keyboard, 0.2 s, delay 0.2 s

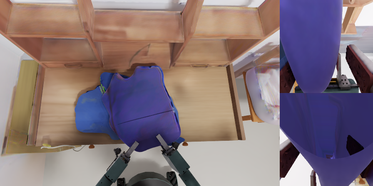R 101 703 -16, -59 1 81, -1 100 -2, 49. L 5 704 -43, 63 -1 78, 0 -100 0, 43. Base. Camera 788, 3 97 24, 100 -3 0

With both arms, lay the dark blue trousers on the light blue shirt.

R> a2 r1 s1 z29 L> d1 r1 z35
